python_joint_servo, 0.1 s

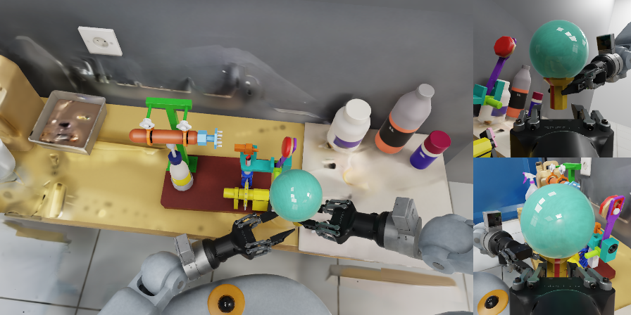R joints -70 -22 -21 128 69 28 -13, 317 -199 203, 52 72 -46, 78 -62 -9, 32. L joints 60 -61 18 -100 -39 -6 38, 311 -171 177, 14 -98 12, -96 -11 24, 50. Camera 84 -4 991, 45 -10 -89, -23 -97 0
right.servo_j([-1.218, -0.377, -0.361, 2.234, 1.198, 0.489, -0.219])
right.gripper.move(0.032)
left.servo_j([1.051, -1.059, 0.315, -1.743, -0.675, -0.110, 0.662])
left.gripper.move(0.050)

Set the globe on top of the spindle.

right.gripper.move(0.000)
left.servo_j([1.042, -1.077, 0.324, -1.739, -0.665, -0.100, 0.652])
left.gripper.move(0.049)
